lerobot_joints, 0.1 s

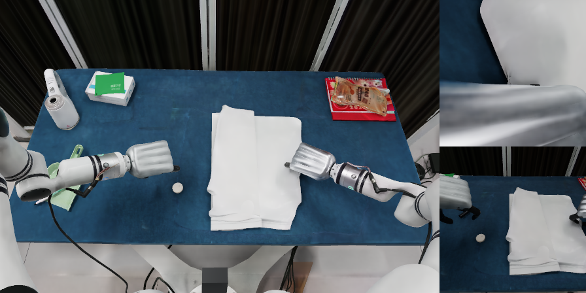R joints 39 -90 -8 -42 -120 66 3, 402 -246 12, 2 10 -100, 37 92 10, 9, tips -18 98 106, -36 111 135, -42 82 97, -58 80 90, -63 82 58. L joints -70 -74 32 -89 88 65 22, 355 158 80, 3 1 -100, 24 -97 0, 55, tips 9 85 130, 23 129 147, 29 82 92, 42 78 76, 60 72 74. Camera 21 -2 842, 48 -1 -88, 1 -100 1
{"right_j1.pos": 38.6, "right_j2.pos": -90.3, "right_j3.pos": -7.5, "right_j4.pos": -42.4, "right_j5.pos": -119.5, "right_j6.pos": 66.1, "right_j7.pos": 3.0, "right_grip.pos": 9, "right_thumb_x.pos": -18.4, "right_thumb_y.pos": 97.9, "right_thumb_z.pos": 106.1, "right_index_x.pos": -36.5, "right_index_y.pos": 111.4, "right_index_z.pos": 135.0, "right_middle_x.pos": -41.6, "right_middle_y.pos": 81.7, "right_middle_z.pos": 97.1, "right_ring_x.pos": -58.4, "right_ring_y.pos": 80.3, "right_ring_z.pos": 89.5, "right_little_x.pos": -62.8, "right_little_y.pos": 81.8, "right_little_z.pos": 57.7, "left_j1.pos": -70.4, "left_j2.pos": -74.5, "left_j3.pos": 32.4, "left_j4.pos": -89.1, "left_j5.pos": 88.4, "left_j6.pos": 64.9, "left_j7.pos": 21.7, "left_grip.pos": 57, "left_thumb_x.pos": 9.2, "left_thumb_y.pos": 85.5, "left_thumb_z.pos": 129.6, "left_index_x.pos": 23.3, "left_index_y.pos": 129.4, "left_index_z.pos": 146.9, "left_middle_x.pos": 28.9, "left_middle_y.pos": 81.6, "left_middle_z.pos": 92.1, "left_ring_x.pos": 41.6, "left_ring_y.pos": 77.6, "left_ring_z.pos": 76.0, "left_little_x.pos": 60.0, "left_little_y.pos": 71.9, "left_little_z.pos": 74.3}

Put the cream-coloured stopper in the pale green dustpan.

{"right_j1.pos": 38.6, "right_j2.pos": -90.3, "right_j3.pos": -7.5, "right_j4.pos": -42.4, "right_j5.pos": -119.5, "right_j6.pos": 66.1, "right_j7.pos": 3.0, "right_grip.pos": 0, "right_thumb_x.pos": -18.4, "right_thumb_y.pos": 97.9, "right_thumb_z.pos": 106.3, "right_index_x.pos": -36.5, "right_index_y.pos": 111.3, "right_index_z.pos": 134.9, "right_middle_x.pos": -41.6, "right_middle_y.pos": 81.7, "right_middle_z.pos": 97.1, "right_ring_x.pos": -58.4, "right_ring_y.pos": 80.3, "right_ring_z.pos": 89.5, "right_little_x.pos": -62.8, "right_little_y.pos": 81.8, "right_little_z.pos": 57.7, "left_j1.pos": -72.5, "left_j2.pos": -76.8, "left_j3.pos": 31.8, "left_j4.pos": -87.8, "left_j5.pos": 89.3, "left_j6.pos": 63.6, "left_j7.pos": 19.1, "left_grip.pos": 64, "left_thumb_x.pos": 9.1, "left_thumb_y.pos": 85.8, "left_thumb_z.pos": 129.3, "left_index_x.pos": 23.3, "left_index_y.pos": 129.2, "left_index_z.pos": 146.8, "left_middle_x.pos": 28.9, "left_middle_y.pos": 81.6, "left_middle_z.pos": 92.1, "left_ring_x.pos": 41.6, "left_ring_y.pos": 77.6, "left_ring_z.pos": 76.0, "left_little_x.pos": 60.0, "left_little_y.pos": 71.9, "left_little_z.pos": 74.2}
